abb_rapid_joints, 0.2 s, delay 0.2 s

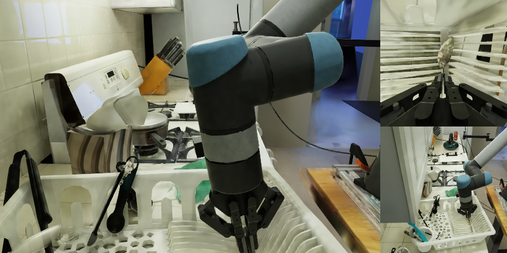R joints -182 -76 119 -122 -89 96, 446 122 53, -19 3 -98, -97 14 20, 4. Camera 631 474 365, -25 -92 -31, -97 26 0
MoveAbsJ [-182.3,-76.0,118.8,-121.5,-88.7,95.8], vmax, fine, tool0;
g_MoveTo 4.2;

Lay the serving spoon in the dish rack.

MoveAbsJ [-182.2,-79.7,120.4,-124.8,-89.2,96.1], vmax, fine, tool0;
g_MoveTo 0.2;
